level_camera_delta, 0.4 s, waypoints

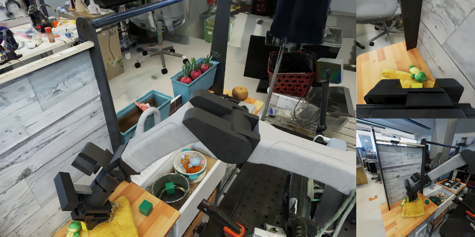R -237 626 351, -61 73 -31, -52 -6 85, 26. Camera 777, 0 61 79, 100 0 0

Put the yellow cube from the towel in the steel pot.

R502466499501500501474
